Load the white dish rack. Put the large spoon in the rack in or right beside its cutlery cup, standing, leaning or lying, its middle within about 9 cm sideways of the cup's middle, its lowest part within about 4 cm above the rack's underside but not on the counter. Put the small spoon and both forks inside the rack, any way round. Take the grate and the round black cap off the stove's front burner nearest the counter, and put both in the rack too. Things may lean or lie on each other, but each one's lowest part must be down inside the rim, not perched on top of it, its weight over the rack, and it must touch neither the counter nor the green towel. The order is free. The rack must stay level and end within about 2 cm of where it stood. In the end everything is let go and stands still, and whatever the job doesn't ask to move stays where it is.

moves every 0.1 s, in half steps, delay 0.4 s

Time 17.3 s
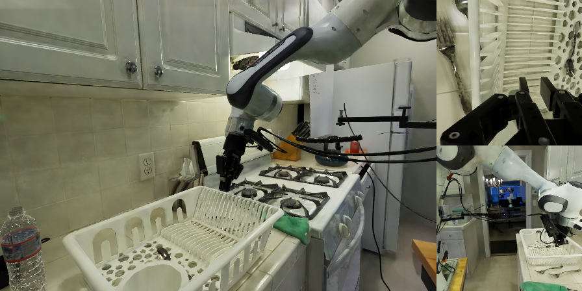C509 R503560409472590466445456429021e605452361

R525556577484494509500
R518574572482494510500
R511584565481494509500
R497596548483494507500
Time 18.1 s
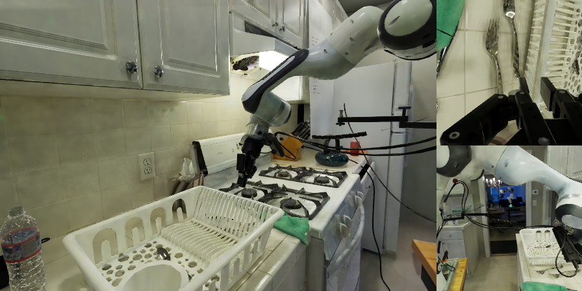C509 R518566428466581452455441434021e608461375

R477552504493498504500
R477544501494498502500
R482540500
R483538502496500501500
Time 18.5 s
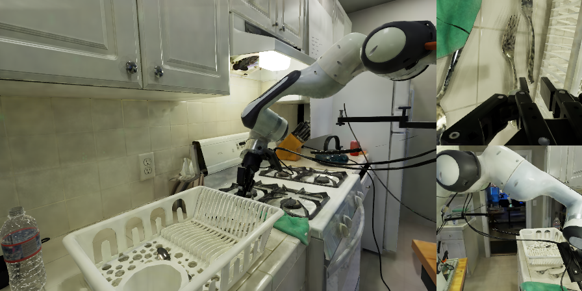C509 R517578429464576445459435437021e606471382

R486534505
R487534506
R487534506497500500500
R487534506
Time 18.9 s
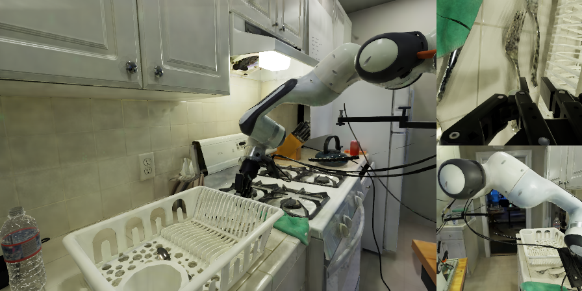C509 R514583427464573443461432438021e604475384

R488532508
R491528508
R492524509
R494520511
